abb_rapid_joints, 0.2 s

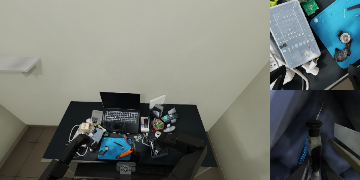R joints -69 41 105 -92 17 63 2, 379 -242 34, 0 0 -100, 54 84 0, 17. L joints 11 -56 -17 99 57 -19 -72, 378 354 131, 27 -20 -94, -60 -80 0, 99. Camera -55 -61 1257, 69 5 -72, 5 -100 -2
T_ROB_R: MoveAbsJ [-69.1,41.1,105.0,-92.0,17.1,62.9,1.6], vmax, fine, tool0;
T_ROB_R: g_MoveTo 17.0;
T_ROB_L: MoveAbsJ [11.1,-56.3,-17.4,99.4,57.4,-19.4,-72.2], vmax, fine, tool0;
T_ROB_L: g_MoveTo 99.2;

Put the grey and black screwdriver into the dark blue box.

T_ROB_R: g_MoveTo 32.2;
